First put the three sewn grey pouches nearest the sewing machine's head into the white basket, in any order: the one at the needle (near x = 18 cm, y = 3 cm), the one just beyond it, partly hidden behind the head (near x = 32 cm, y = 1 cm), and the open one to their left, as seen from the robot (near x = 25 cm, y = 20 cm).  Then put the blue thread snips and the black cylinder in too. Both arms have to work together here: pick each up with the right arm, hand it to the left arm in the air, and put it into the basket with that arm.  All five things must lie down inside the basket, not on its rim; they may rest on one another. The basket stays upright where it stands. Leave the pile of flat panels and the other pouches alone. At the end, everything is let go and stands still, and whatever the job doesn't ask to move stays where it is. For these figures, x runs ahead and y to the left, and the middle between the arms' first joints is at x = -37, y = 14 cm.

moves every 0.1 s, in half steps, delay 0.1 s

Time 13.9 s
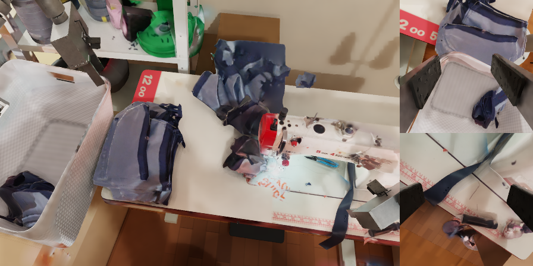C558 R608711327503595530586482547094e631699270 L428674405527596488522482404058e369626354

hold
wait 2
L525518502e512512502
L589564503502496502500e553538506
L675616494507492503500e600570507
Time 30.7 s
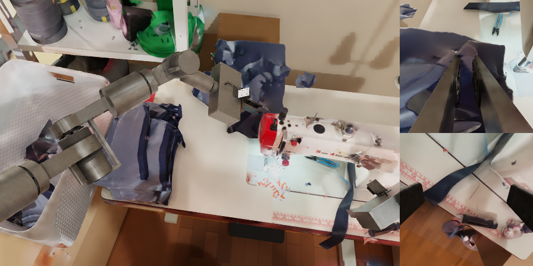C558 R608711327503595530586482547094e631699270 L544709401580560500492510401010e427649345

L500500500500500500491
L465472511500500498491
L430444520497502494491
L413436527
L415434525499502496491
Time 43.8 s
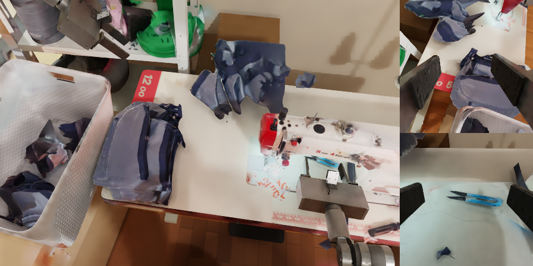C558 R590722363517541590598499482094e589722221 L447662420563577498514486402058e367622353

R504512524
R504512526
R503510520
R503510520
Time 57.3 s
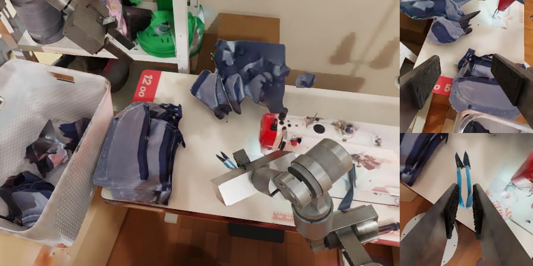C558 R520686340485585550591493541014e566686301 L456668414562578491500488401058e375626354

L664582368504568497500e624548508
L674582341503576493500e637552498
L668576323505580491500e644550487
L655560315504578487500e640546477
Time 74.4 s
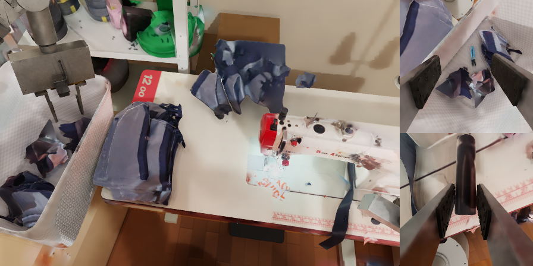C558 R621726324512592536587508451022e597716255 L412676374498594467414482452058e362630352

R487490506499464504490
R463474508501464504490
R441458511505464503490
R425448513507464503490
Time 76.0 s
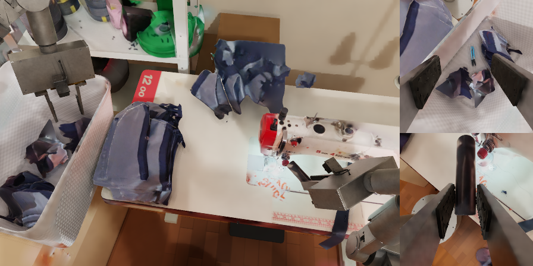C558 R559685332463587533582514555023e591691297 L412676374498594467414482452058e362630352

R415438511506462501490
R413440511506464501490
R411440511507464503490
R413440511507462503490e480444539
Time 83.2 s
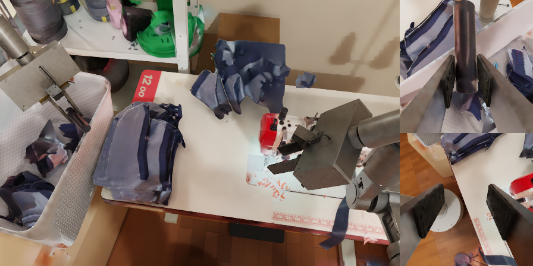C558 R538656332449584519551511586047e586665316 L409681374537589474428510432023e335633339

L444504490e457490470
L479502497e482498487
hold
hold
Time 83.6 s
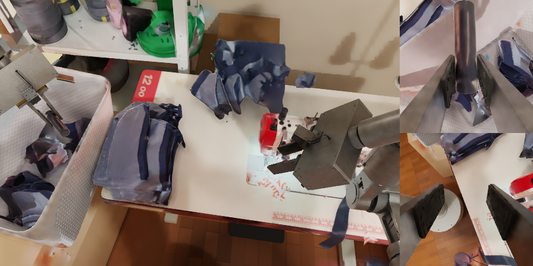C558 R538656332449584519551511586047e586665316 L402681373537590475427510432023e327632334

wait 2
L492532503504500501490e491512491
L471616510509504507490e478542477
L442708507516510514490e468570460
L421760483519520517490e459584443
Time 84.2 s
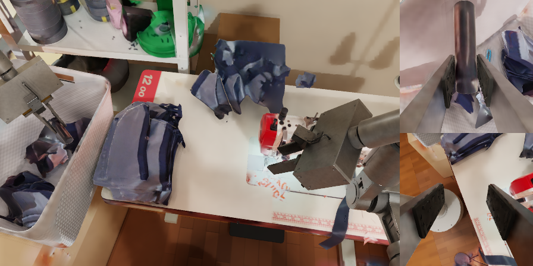C558 R538656332449584519551511586047e586665316 L397704375532593480424513436023e324639330

L412760452519530519490e458580437
L422714435515532516490e465562441
L449632445507524509490e476536459
L480552475503510504490e491514483
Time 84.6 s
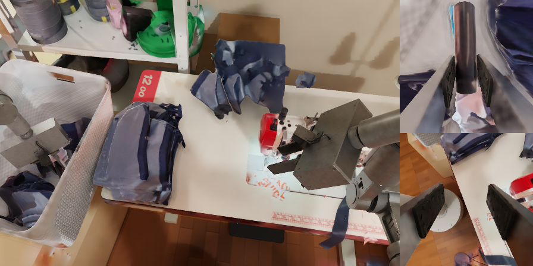C558 R538656332449584519551511586047e586665316 L382747363518597485411510455023e318651320

L495510497
hold
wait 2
L500510500
L500520500
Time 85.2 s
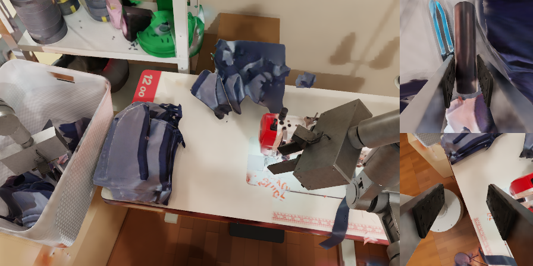C558 R538656332449584519551511586047e586665316 L382749363518597486411510456023e317654318

L500520500e508538489
L500516498e508542487
L501510496498500500522
L502504500500500500522
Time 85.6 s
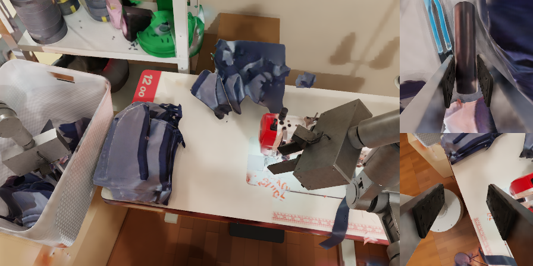C558 R538656332449584519551511586047e586665316 L381752363518597485411510456030e318658317

L502500500500500500514
hold
hold
hold
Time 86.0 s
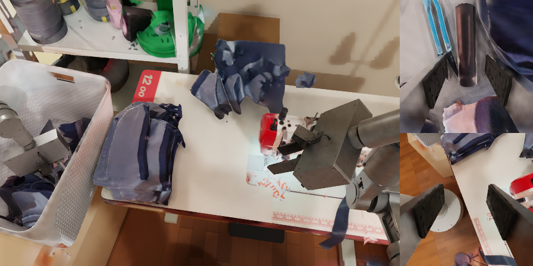C558 R538656332449584519551511586047e586665316 L381752363518597485411510456044e317657317

L501458504502500498500
L501416506
L501398510504500497500
L503398508
L505398509
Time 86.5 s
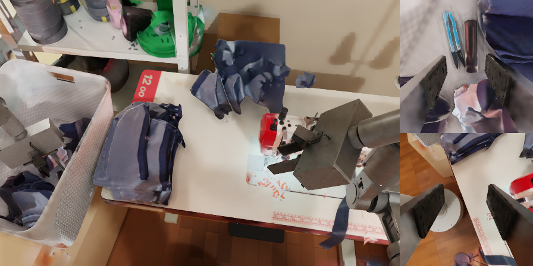C558 R538656332449584519551511586047e586665316 L382734364519597487411512457044e315650318

L507398509
L509398509
L509398509
L512398510498500502500
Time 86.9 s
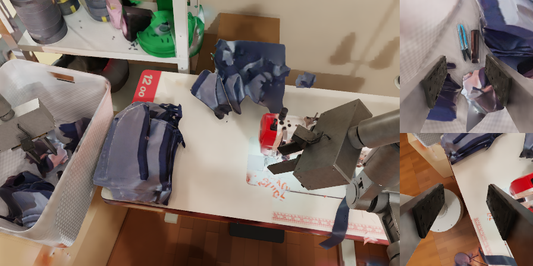C558 R538656332449584519551511586047e586665316 L383712366519597487411511456044e316641321

L512398510
L513396508500502500505
L509398509500500500505
L511398508
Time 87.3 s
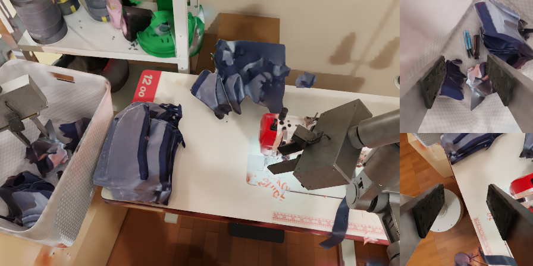C558 R538656332449584519551511586047e586665316 L386691368518597486411510456048e319633326

L511398508
L507440507e521488521
L505482503e512508510
hold
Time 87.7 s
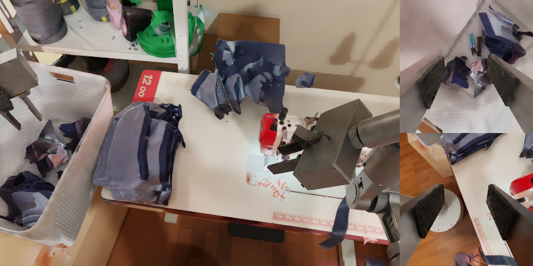C558 R538656332449584519551511586047e586665316 L388677369519597486411511457048e322628330

hold
hold
hold
hold
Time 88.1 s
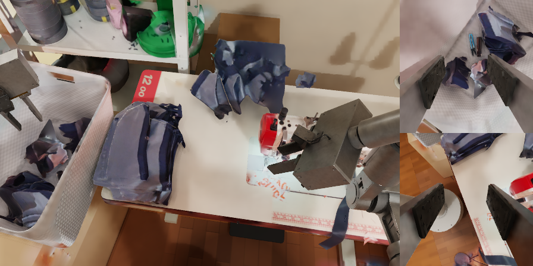C558 R538656332449584519551511586047e586665316 L388677369519597486411511456048e322628330

hold
hold
hold
hold
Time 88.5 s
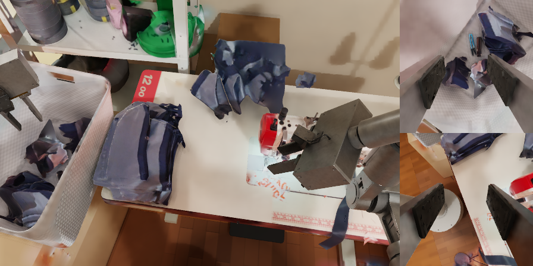C558 R538656332449584519551511586047e586665316 L388677369519597486411511456048e322628330

hold
hold
hold
hold
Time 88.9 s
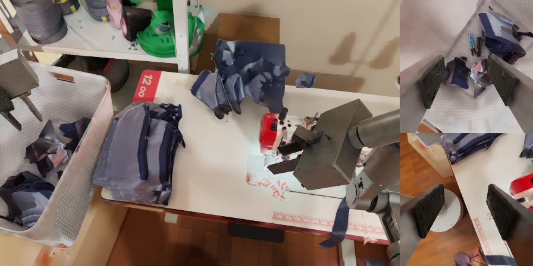C558 R538656332449584519551511586047e586665316 L388677369519597486411511456048e322628330

done
